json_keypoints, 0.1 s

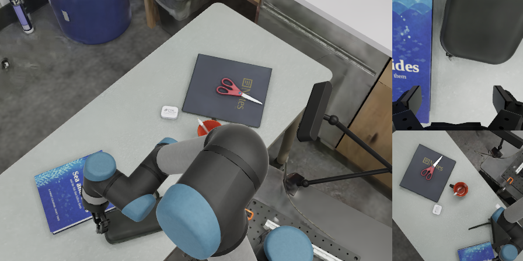R 518 150 104, 13 24 -96, -89 45 -1, 76. Camera 51 342 1304, 26 -43 -86, -85 -52 0
{"arm": {"points": [502.4, 121.3, 219.5, 561.1, 128.3, 104.5, 475.1, 171.2, 103.4]}}

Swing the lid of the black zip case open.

{"arm": {"points": [494.9, 118.3, 223.3, 553.8, 129.0, 107.9, 460.3, 165.7, 107.2]}}
